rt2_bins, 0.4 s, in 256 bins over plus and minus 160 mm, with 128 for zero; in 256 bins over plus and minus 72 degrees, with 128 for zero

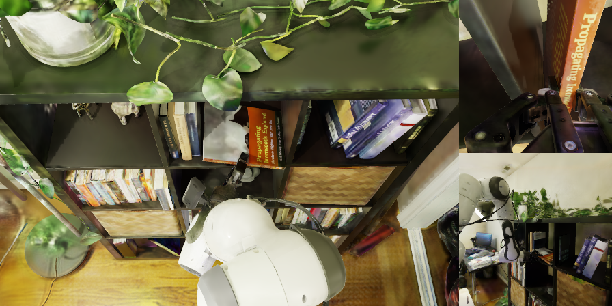R 617 52 394, 90 -41 -12, 1 -26 97, 17. Camera 76 118 1518, 45 -2 -89, -5 -100 0

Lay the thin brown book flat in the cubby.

0 128 128 115 108 132 128 255
